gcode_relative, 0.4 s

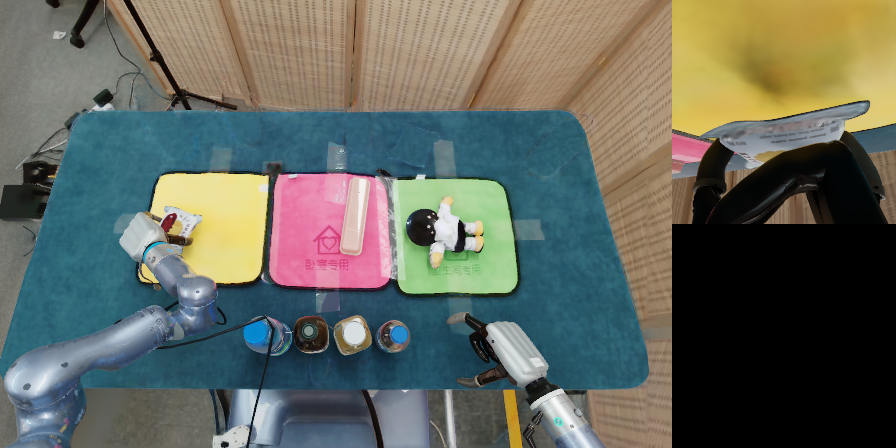R 247 -248 127, -9 90 -42, 99 10 0, 92, tips -36 80 127, -42 157 133, -48 85 91, -60 85 75, -70 83 58. L 501 351 61, 60 -37 -71, 54 84 2, 78, tips 35 79 128, 52 146 136, 49 82 87, 57 80 67, 73 82 57. Camera 234 -23 856, 34 1 -94, 1 -100 0

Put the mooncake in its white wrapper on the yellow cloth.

T1 G91 G1 X0.0 Y0.0 Z0.0 A0.0 B0.0 C0.0 S98.3
T2 G91 G1 X3.7 Y-3.6 Z-32.8 A-0.2 B0.4 C-1.2 S66.1
